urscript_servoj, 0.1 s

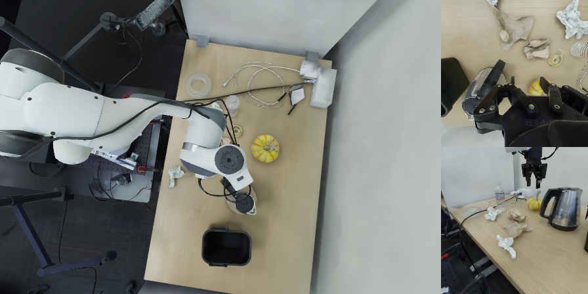R joints 7 2 -14 -124 4 131 -2, 559 -58 190, 6 2 -100, 15 99 3, 62. Camera 515 -94 1058, -1 11 -99, 99 11 1
servoj([0.1219, 0.0402, -0.2380, -2.1574, 0.0748, 2.2814, -0.0277])
rq_move(76)

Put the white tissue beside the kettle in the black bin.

servoj([0.1697, -0.0386, -0.1907, -2.3183, 0.0355, 2.3997, 0.2181])
rq_move(75)
